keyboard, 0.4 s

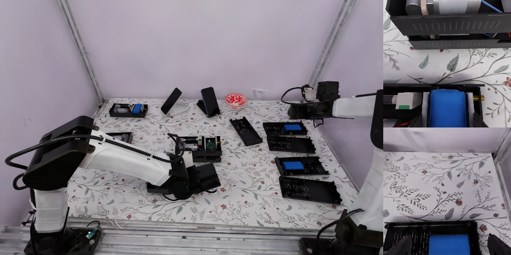R 469 536 689, 1 64 77, 100 -1 -1, 81. L -24 600 398, 3 74 67, 100 -1 -4, 50. Camera 643, -1 67 74, 100 1 0

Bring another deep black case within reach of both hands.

R> x1 L> d1 r2 w1 z13
